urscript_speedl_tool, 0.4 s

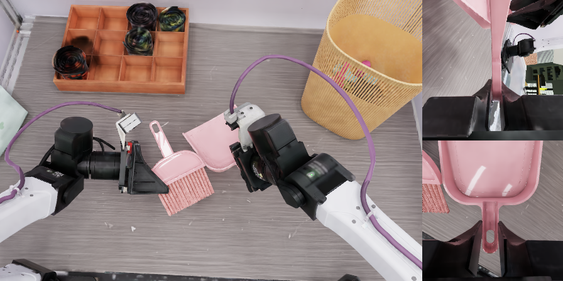R 90 715 248, -33 81 48, 84 2 54, 25. L -88 724 217, 97 25 5, 25 -87 -42, 10. Camera 863, 1 92 40, 100 -2 0

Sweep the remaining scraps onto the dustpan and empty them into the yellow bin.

speedl(in_tool([-0.095, -0.013, 0.091, 0.01, -0.15, -0.03]), a=5) # right
rq_move(255) # right
speedl(in_tool([-0.001, -0.001, 0.000, 0.00, 0.00, -0.01]), a=5) # left
rq_move(255) # left
